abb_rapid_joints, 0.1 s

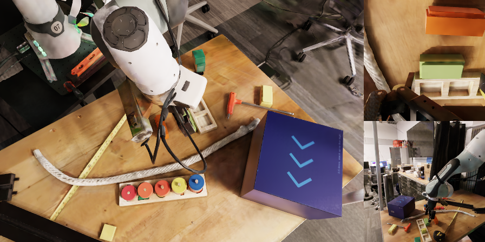R joints -15 17 16 -128 19 151 -78, 574 36 43, 12 22 -97, -88 48 0, 81. Camera 765 -190 602, -30 34 -89, 75 66 0
MoveAbsJ [-14.8,17.4,15.5,-128.4,18.9,151.0,-78.2], vmax, fine, tool0;
g_MoveTo 81.0;

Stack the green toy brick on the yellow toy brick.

MoveAbsJ [-15.2,17.6,15.8,-128.2,19.3,151.1,-79.1], vmax, fine, tool0;
